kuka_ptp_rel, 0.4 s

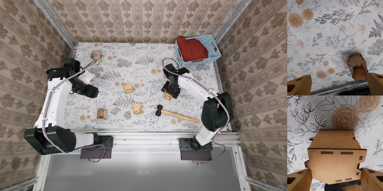R joints 26 110 81 -62 -2 58, 310 -148 67, -5 2 -100, -53 -85 1, 54. L joints 6 86 77 -76 2 22, 271 333 173, 7 -3 -100, -26 -97 1, 66. Camera 23 21 850, 33 0 -94, 2 -100 1

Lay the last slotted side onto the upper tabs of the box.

R: PTP_REL {A1 0.70, A2 -3.12, A3 -3.52, A4 1.93, A5 1.03, A6 0.95}
R: GRIP(43.2)
L: GRIP(67.2)
